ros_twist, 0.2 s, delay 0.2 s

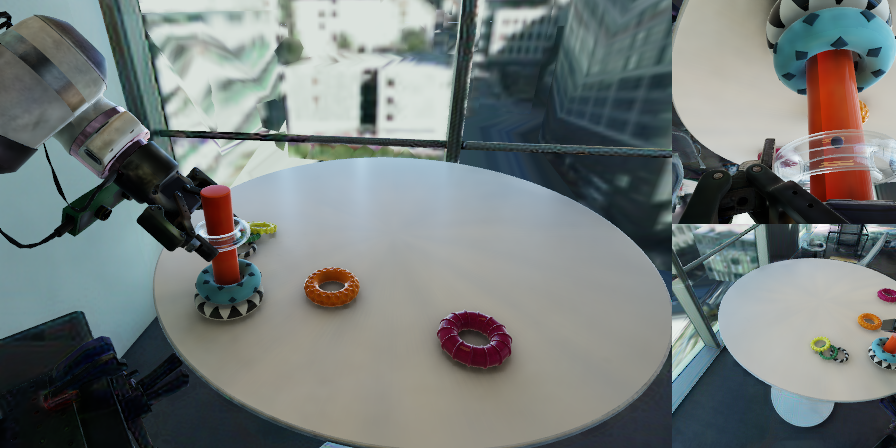R 395 65 115, 49 -49 -72, 72 69 2, 84. Camera 215 -433 415, 53 70 -48, 79 -61 -2

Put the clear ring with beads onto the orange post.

twist: {linear: {x: 0.001, y: -0.002, z: -0.045}, angular: {x: 0.00, y: 0.00, z: 0.00}}
gripper: {position: 0.044}
